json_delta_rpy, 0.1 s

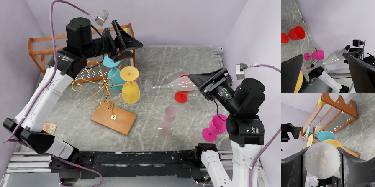R 202 -213 396, 90 41 -16, 9 -53 -84, 53. L 301 7 448, 49 -86 -17, -33 -37 87, 89. Camera -189 -3 949, 51 -2 -86, -1 -100 2

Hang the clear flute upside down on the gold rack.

{"right": {"position": {"x": 4.8, "y": -7.1, "z": 6.0}, "rotation": {"roll": 3.0, "pitch": 0.3, "yaw": -2.5}, "grip": 0.44}, "left": {"position": {"x": -1.1, "y": -4.1, "z": 0.7}, "rotation": {"roll": -2.1, "pitch": 1.9, "yaw": 1.1}, "grip": 1.00}}
